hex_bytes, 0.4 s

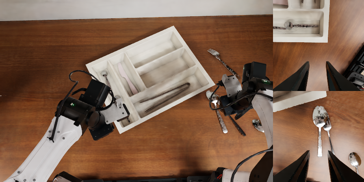R 335 796 253, -3 99 12, 97 0 25, 37. L -102 759 175, 18 98 8, 47 -1 -88, 35. Camera 894, 0 93 37, 100 0 0

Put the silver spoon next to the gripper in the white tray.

8008008008008008009D08008078028008008009DA
